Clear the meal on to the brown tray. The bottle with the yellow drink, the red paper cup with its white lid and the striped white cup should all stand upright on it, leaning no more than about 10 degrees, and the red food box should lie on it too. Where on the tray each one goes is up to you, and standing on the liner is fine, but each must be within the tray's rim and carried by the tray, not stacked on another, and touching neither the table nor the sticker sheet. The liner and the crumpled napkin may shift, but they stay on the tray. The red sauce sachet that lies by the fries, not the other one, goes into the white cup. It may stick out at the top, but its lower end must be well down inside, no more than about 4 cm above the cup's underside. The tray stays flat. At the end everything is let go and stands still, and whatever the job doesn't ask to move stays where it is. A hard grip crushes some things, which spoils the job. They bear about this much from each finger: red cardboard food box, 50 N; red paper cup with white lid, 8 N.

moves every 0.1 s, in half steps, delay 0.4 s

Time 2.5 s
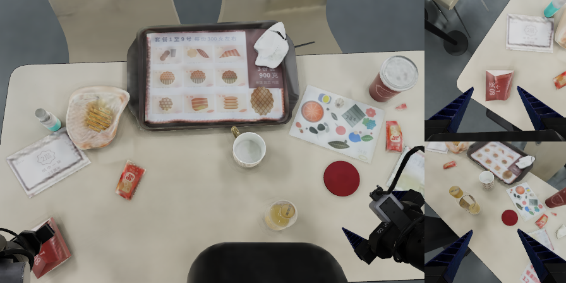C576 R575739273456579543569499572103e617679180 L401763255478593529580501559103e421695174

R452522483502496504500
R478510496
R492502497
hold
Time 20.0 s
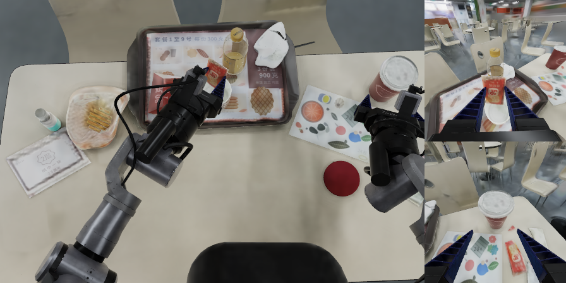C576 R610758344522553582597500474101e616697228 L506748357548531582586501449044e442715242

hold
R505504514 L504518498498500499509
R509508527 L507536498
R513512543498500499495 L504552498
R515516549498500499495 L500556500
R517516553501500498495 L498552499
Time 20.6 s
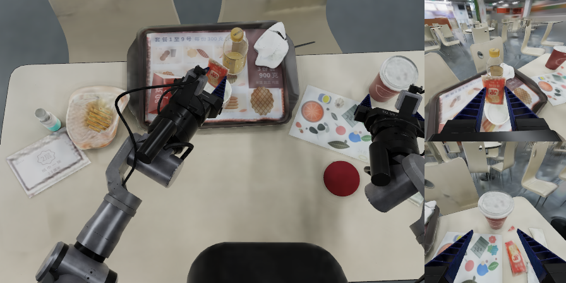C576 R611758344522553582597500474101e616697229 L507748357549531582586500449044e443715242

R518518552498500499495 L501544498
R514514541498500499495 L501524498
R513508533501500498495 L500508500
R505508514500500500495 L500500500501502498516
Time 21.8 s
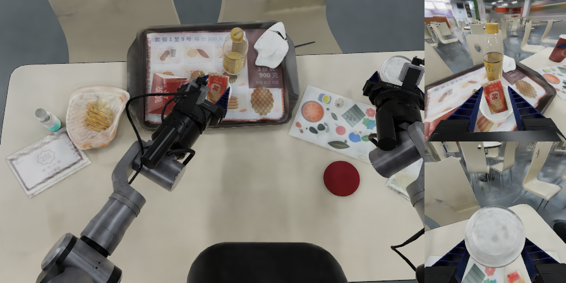C576 R616763362522553582597500474082e610697245 L508762357549531581586500448060e445714245

hold
hold
R498480499 L495488491
R496458499 L489474481
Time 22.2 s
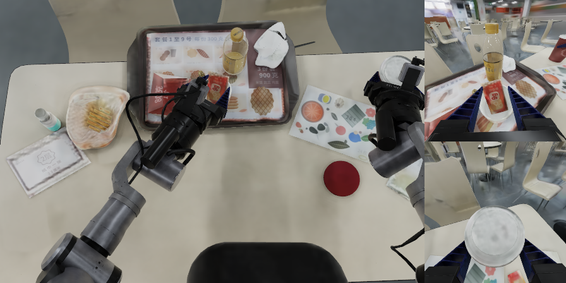C576 R616763362522553582597500474077e610697244 L508762357549531581586500448060e444714244

R492446504 L473454466
R490450503 L461440452
R493472502 L443446436
R496490502 L431452426
L431464429
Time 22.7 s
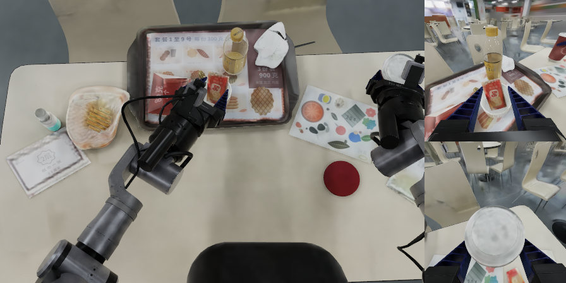C576 R616758361522553582597500474077e612695244 L506759353549532581585499448060e441715240

L441466439
L457476457
L471484472
L489490489
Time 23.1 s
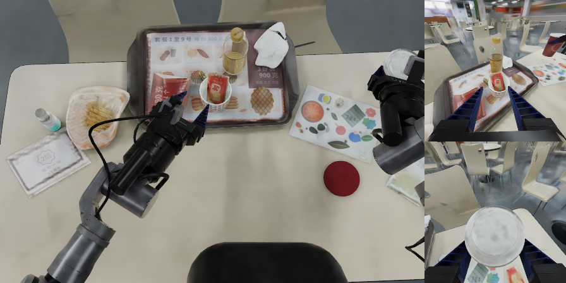C576 R615753361522553582597500474077e614693243 L493749340549531581585500448060e429715226

L496496499
hold
hold
R480496500500496500500
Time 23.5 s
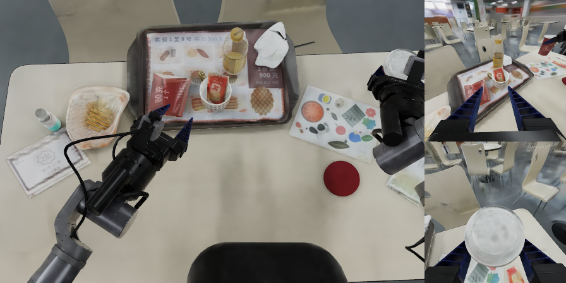C576 R615753361522553582597500474077e614693243 L486745331549531581585500448060e420712217

R461494498500492500500
R426492494500484500500
R403492491498480499500
R381492491500476500500
R371494491502472501500
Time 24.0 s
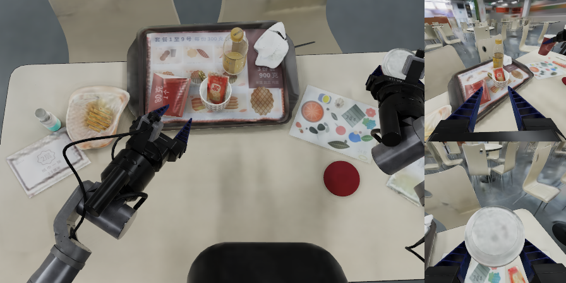C576 R612753361520553583597500476077e614693243 L485745331549531581585500448060e420711217

R369498490499470502500
R371500491500472500500
R371500491502472501500e466526512
R370504488499472502500e463526512
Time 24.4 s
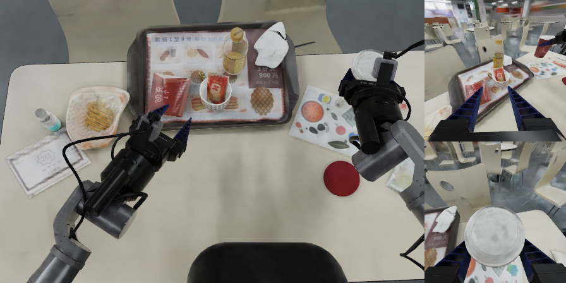C576 R592751359508553584600499491077e612695243 L485745331549531581586500448060e420711217

R373504491500472503500
R371504491502470501500
R391516491500480500500
R409524493500490500500
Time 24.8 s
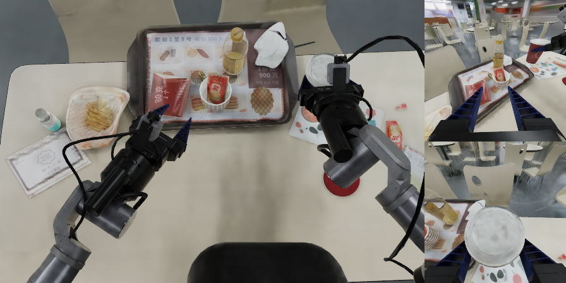C576 R562752357488554584599499515077e607699246 L485745331549531581586500448060e420711217

R441534495
R465538496
R486534499
R492532497
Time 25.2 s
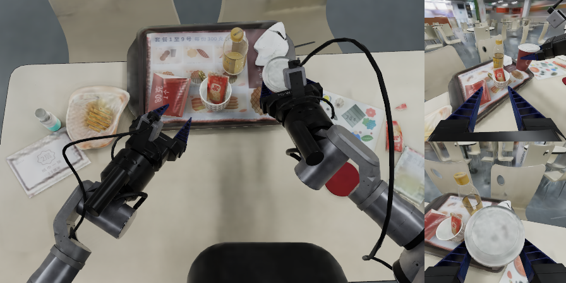C576 R538754355475553581596500529077e599702250 L485745331549531581586500448060e420711217

R500518500
R498508499
hold
hold
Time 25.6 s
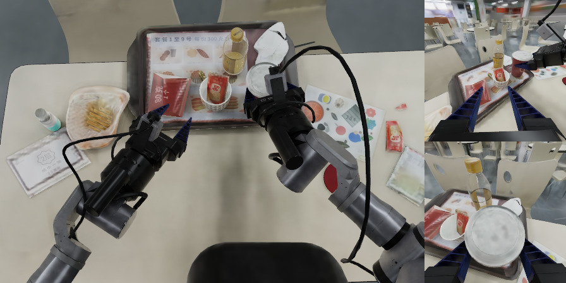C576 R534760355475553581595499530077e593705250 L485745331549531581586500448060e420711217

R497500500499500502519
R497500500499500502519
R500500500500500500511
hold
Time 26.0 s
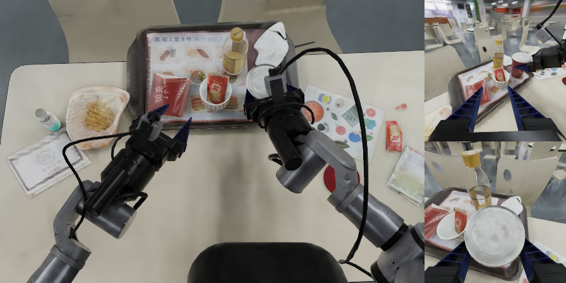C576 R534762355475553581595499530077e592706250 L485745331549531581586500448060e420711217

R507498478
R514494455
R528486418
R538474393
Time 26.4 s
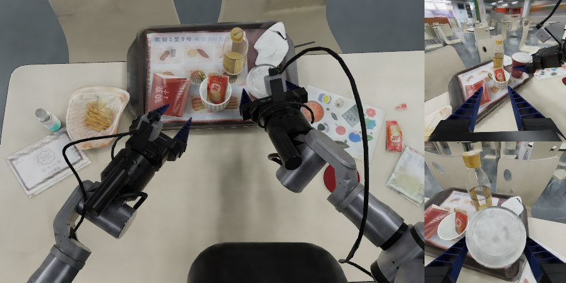C576 R534762355475553581595500530095e593706249 L485745331549531581586500448060e420711217

R551458398
R560440415
R548448444
R529464462e532478462
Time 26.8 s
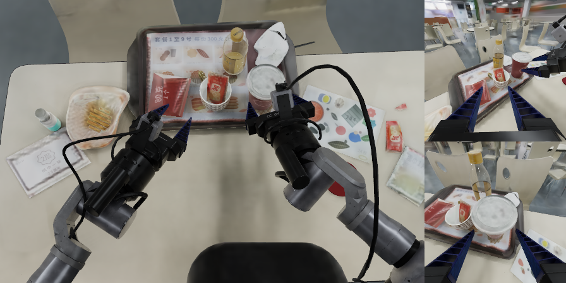C576 R538760342475553581596499530095e600706241 L485745331549531581586500448060e420711217

R515482484e513492480
R505494496
hold
hold
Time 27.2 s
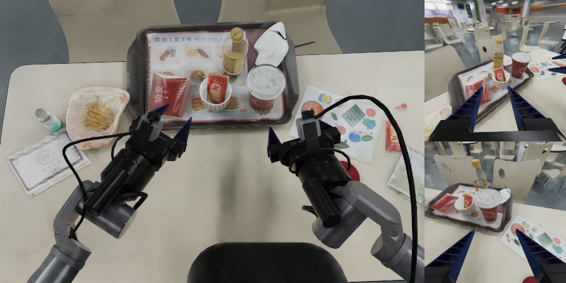C576 R549750327475553581595500530095e613700228 L485745331549531581586500448060e420711217

hold
hold
hold
hold
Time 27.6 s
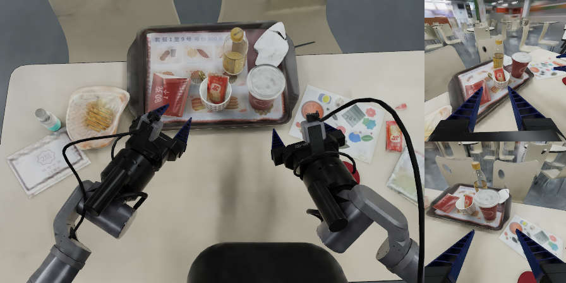C576 R550749326475553581595500530095e614699225 L485745331549531581586500448060e420711217

hold
hold
hold
hold
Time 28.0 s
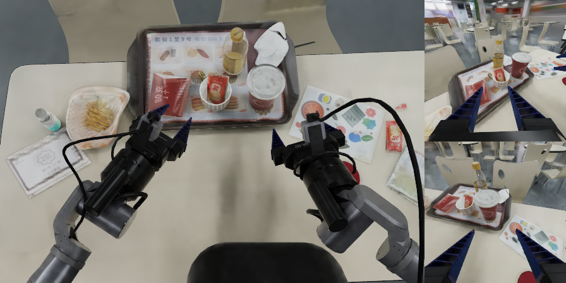C576 R550749326475553581595500530095e614699225 L485745331549531581586500448060e420711217

hold
hold
hold
hold
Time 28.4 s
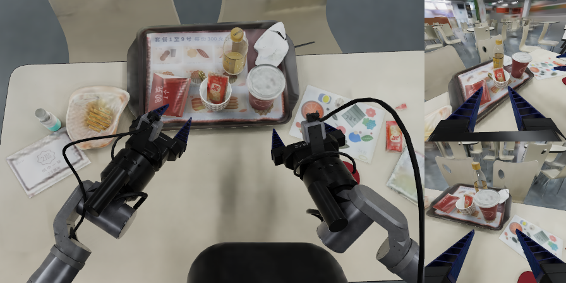C576 R550749326475553581595500530095e614699225 L485745331549531581586500448060e420711217

done
